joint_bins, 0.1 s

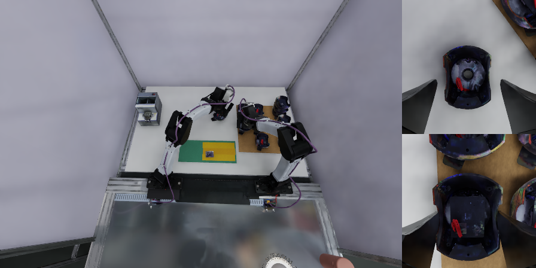R joints 22 103 57 -8 14 18, 392 -178 35, 63 -1 -78, -1 -100 1, 75. L joints -34 129 104 -21 4 3, 473 -23 81, 54 -43 -73, -63 -77 -1, 86. Camera -182 57 966, 47 5 -88, 4 -100 -3

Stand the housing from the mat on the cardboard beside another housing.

128 128 128 128 128 128 194 128 128 128 128 128 128 254
